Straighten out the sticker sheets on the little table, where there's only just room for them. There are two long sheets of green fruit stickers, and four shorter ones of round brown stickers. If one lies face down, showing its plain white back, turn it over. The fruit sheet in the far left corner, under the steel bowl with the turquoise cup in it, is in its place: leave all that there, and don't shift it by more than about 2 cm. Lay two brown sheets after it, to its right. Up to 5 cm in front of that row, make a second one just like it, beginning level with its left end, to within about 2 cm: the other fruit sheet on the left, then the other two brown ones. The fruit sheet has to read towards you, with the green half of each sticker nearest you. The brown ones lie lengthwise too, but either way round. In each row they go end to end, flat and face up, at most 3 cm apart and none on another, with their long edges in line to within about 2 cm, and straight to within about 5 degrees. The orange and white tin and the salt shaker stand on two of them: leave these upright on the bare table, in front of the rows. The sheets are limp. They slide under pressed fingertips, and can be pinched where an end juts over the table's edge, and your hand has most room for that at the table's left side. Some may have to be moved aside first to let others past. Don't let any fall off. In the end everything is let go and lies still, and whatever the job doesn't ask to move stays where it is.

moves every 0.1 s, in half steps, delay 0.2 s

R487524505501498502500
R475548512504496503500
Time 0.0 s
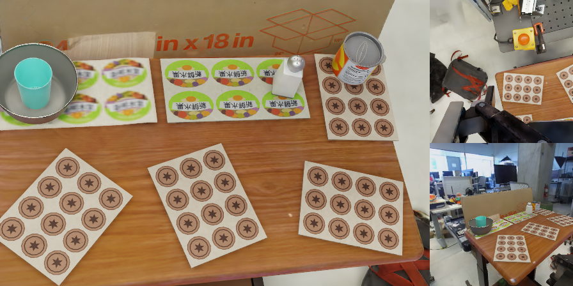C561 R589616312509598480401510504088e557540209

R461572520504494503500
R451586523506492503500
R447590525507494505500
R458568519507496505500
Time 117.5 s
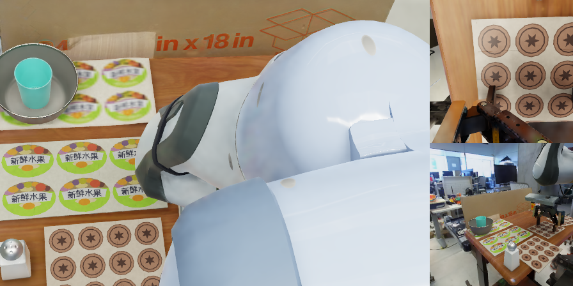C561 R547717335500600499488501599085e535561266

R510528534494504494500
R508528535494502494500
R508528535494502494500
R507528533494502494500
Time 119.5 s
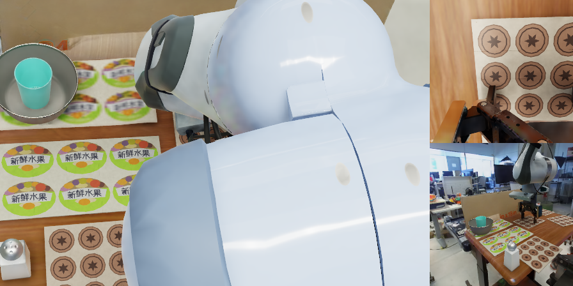C561 R545717363502600499484501599085e531574277

R497530536495502496500
R497532536
R497532536
R497532536495502498500
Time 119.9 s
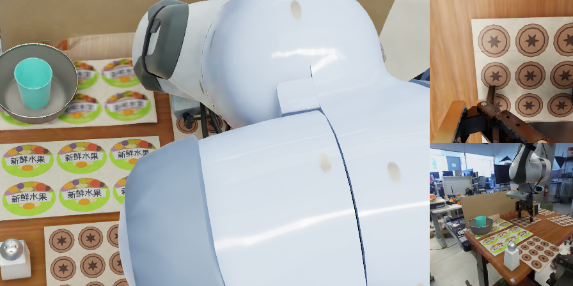C561 R543717368502600499484501599085e531577279

R497532536495502498500
R495532537495502498500
R494532535
R496532525496502497500
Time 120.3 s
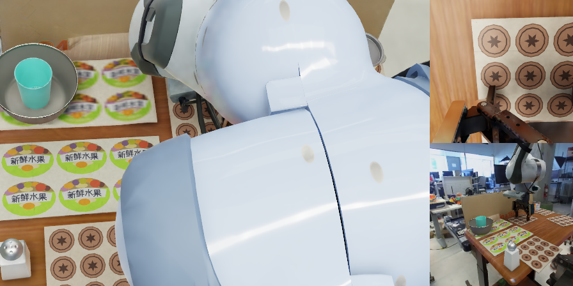C561 R542717374502600499483501599085e531580281

R496532521496502497500
R497532515495504498500
R497532515495504498500
R499532514495504498500
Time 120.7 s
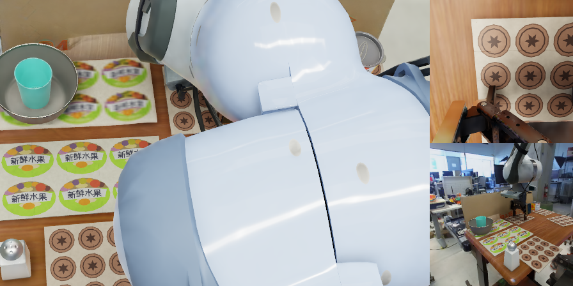C561 R541717378503600499482501598085e530583283

R499530514495504498500
R499530514495504498500
R500530509495504498500
R500530504496504497500
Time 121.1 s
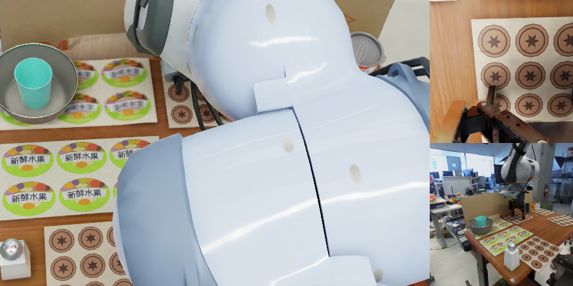C561 R540717381503600499482501598085e530585284

R503530501496504497500
R503530498495504498500
R504530495495504498500
R504530495495504498500
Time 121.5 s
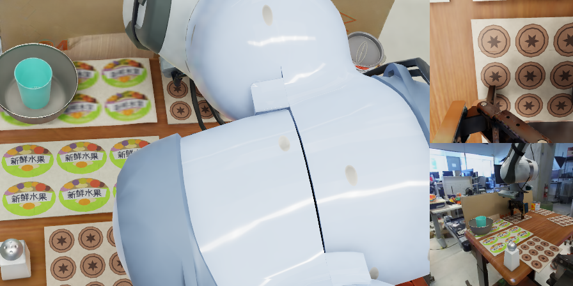C561 R539717382503600499482501598085e530586284

R504530495
R504530495
R504530495
R504530495
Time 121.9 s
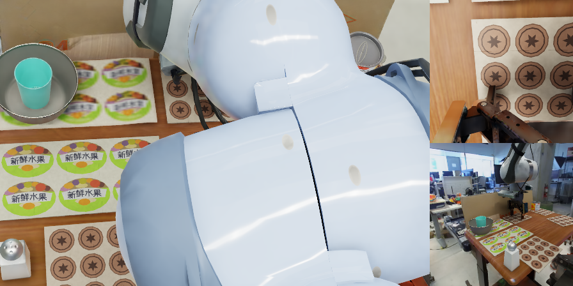C561 R539717382503600498483502598085e531586284

R504530495
R505530493
R505530493
R505508493
R505486493
R499474482
R493462472
R481450449
R470440425
R469440416
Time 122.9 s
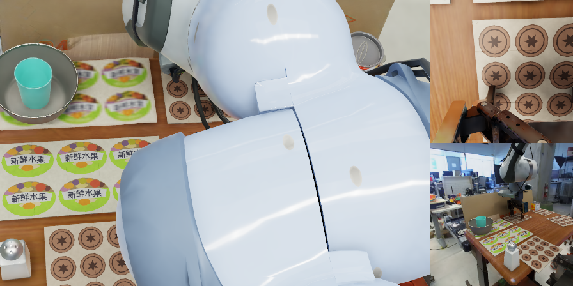C561 R539716382503600497483503598085e531585284

R470444405501502502500
R471450399
R473456394
R471462390
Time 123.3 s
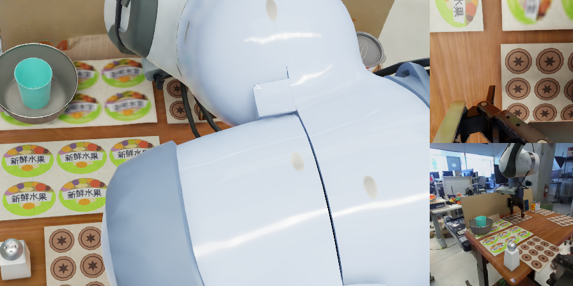C561 R533710373503600496483505598085e529577278

R468468390
R466472391506502499500
R466476391507502501500
R468476390505502502500
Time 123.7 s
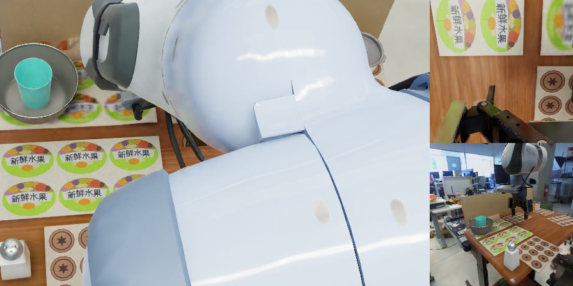C561 R527708360502600495483505598085e527569271

R469476391505502502500
R469476391505502502500
R468478394505502502500
R467480395506502503500
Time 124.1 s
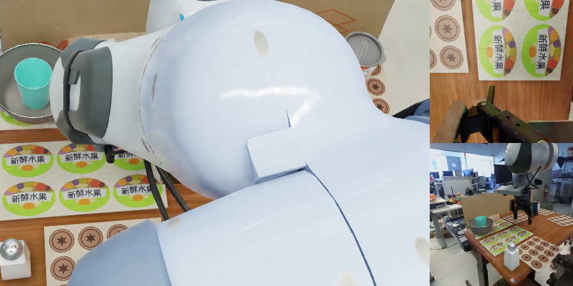C561 R519708345502600496483504598085e526562263

R467484395506502503500
R465486396506502503500
R464488399506502503500
R474486425506502503500
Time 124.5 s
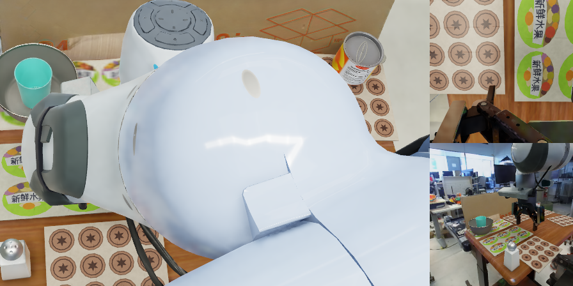C561 R514708333502600496483504598085e525558257

R477490435506502503500
R481494442506502503500
R483498445506502503500
R483498450506502503500
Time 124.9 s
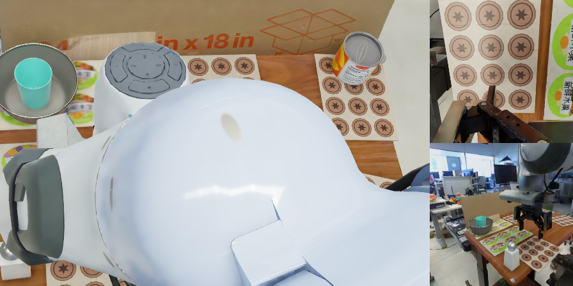C561 R510709322502600497483503598085e525555252

R485496456505502504500
R488490466505502504500
R490490474505502504500
R490492478506504506500
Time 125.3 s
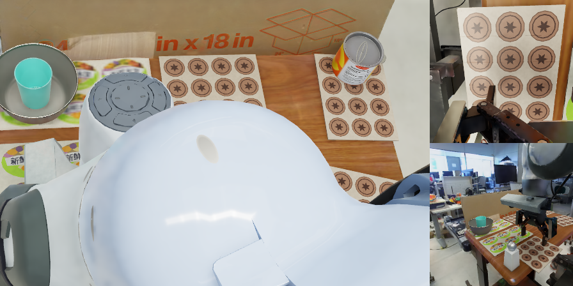C561 R507711316502600497482503598085e524555251

R490494478506504506500
R490498478506504506500
R493500479505504504500
R495498482505504504500
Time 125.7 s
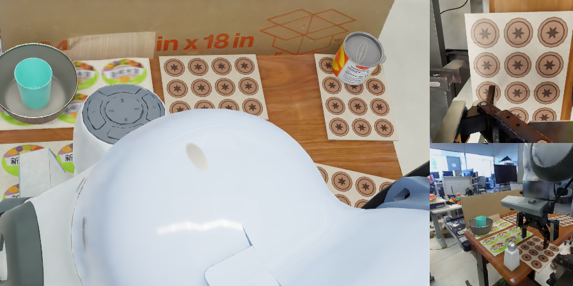C561 R506712314502600497482503598085e524555251

R498496488505504504500
R498494492505504504500
R499494494505504504500
R500492496505504504500
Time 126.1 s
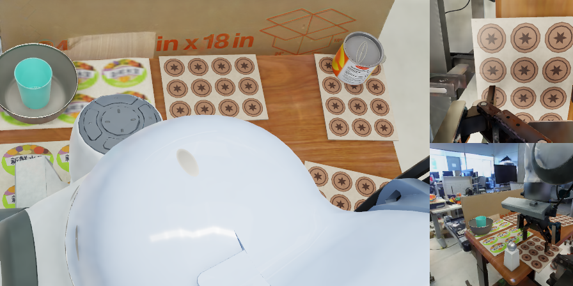C561 R505713312502600497482503598085e523555250

R500492496505504504500
R502492495
R502492495
R500490496
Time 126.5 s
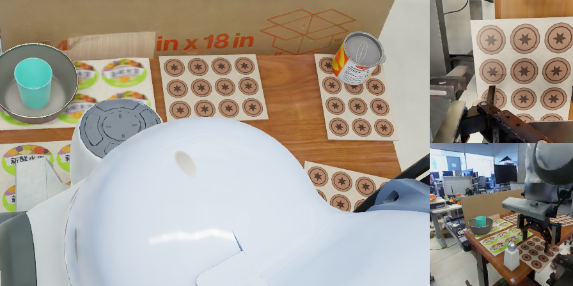C561 R505713312501600499483501599085e524555250

R499492498
R497494499
hold
hold
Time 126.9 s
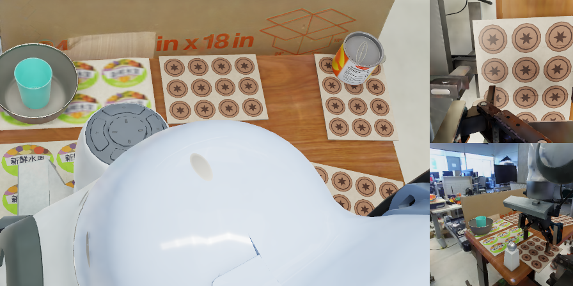C561 R505712312500600500484500599085e525554250

hold
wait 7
R501520506499494498500
R500540512501492497500
R499544514501494497500
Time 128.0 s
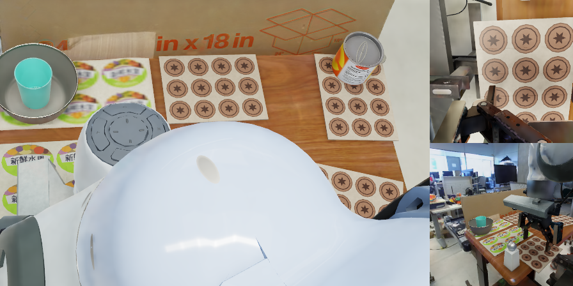C561 R505712311499600500484500599085e525554250

R497544520
R499538519
R498532517502500499500
R502528512499500498500
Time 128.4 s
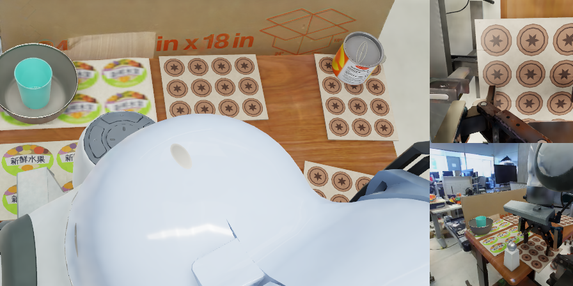C561 R505717311500600499482501598085e523556252

R509532504
R516532500
R521532497497500495500
R527530494497500495500
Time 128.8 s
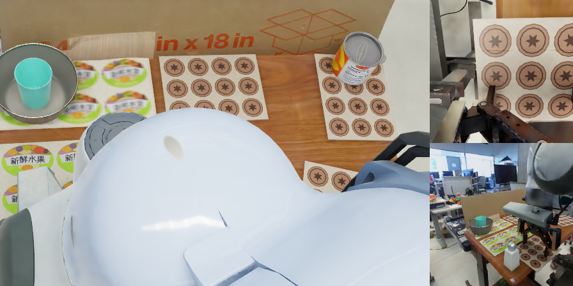C561 R505717312499600499482501598085e523557254

R533530493497500495500
R543526492497500495500
R553524489497500495500
R559522487495500496500
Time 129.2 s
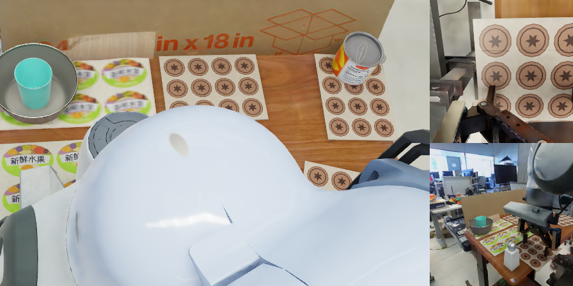C561 R506717312499600499482500598085e523557254

R561522486
R561520486
R558520486
R558520486
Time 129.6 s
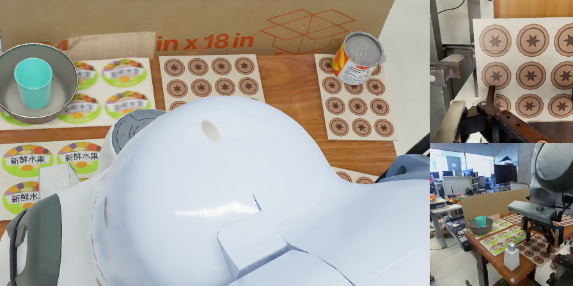C561 R511717313499600499483501598085e525557255

R556520485
R557520487
R557520487
R555520488
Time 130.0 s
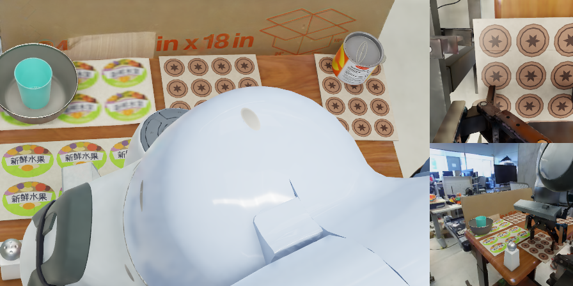C561 R517717314499600499483501599085e528556256

R555520488
R555520488
R555520488
R555520488
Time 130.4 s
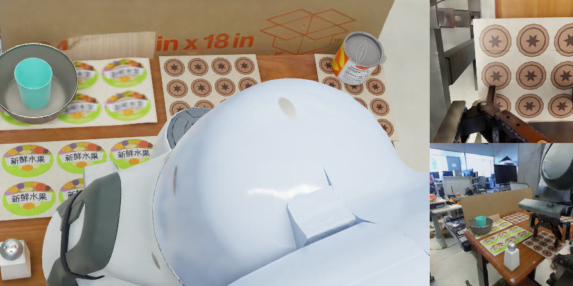C561 R523717315499600499483501599085e530556257

R555520488
R553520489
R552520487496500497500
R553520489
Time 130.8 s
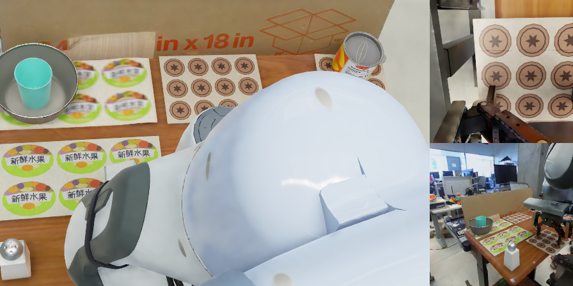C561 R530717316499600499483501599085e533556258

R553520489
R551520490
R550520491
R551522492496502497500
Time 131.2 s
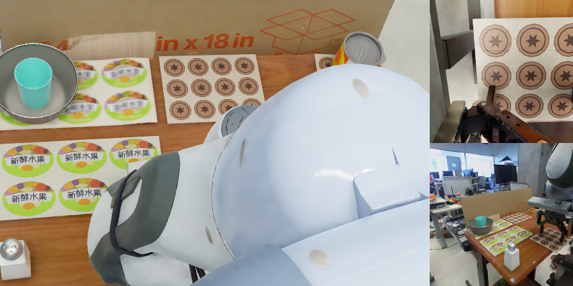C561 R535717317499600499483501599085e536556259

R550522495
R552524499
R550526500495500496500
R538526499494500497500
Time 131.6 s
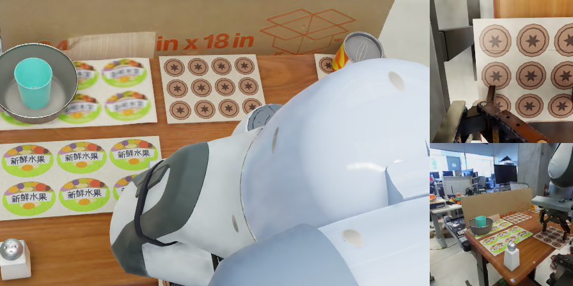C561 R541717318499600499484501599085e538556260

R534528504494500497500
R532528508494500497500
R532530508494500497500
R528530505494500497500
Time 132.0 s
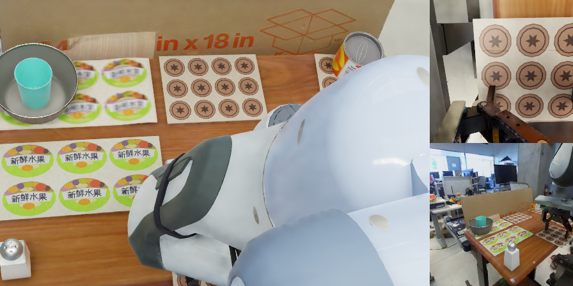C561 R546717319499600499485500599085e540556261

R526530506493500495500
R525532504493500495500
R523532503493498495500
R521532500493498495500
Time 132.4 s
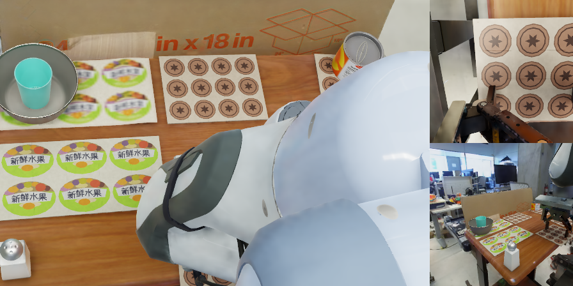C561 R547717320499600500486500599085e541556262

R515528498494498497500
R508524498496498497500
R508524498
R508524498
R508524498
R508524498
R508524498
R508524498
R508524498
R508524498
R508524498
R508524498
R508524498
R508524498
R508524498
R508522502497500495500
R507522508496502493500
R506522515496502493500
R505524522494502494500
R505524529494500494500
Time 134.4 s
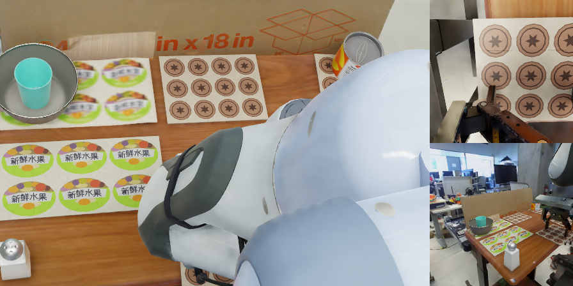C561 R548717321500600500487500599085e541556262

R507526537493500495500
R506526540494500494500
R507526542494500494500
R508526539494500494500
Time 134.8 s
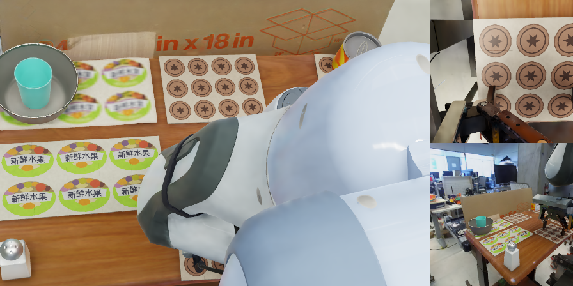C561 R547717325499600500487500599085e540557263

R508526539493498492500
R508526539493498492500
R509526541493498492500
R509526541493498492500
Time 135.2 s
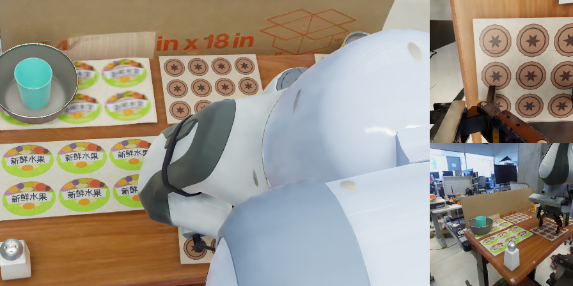C561 R547717330499600500487500599085e539559265

R508526539493498492500
R508526539493498492500
R505526538493498492500
R505526538494498494500
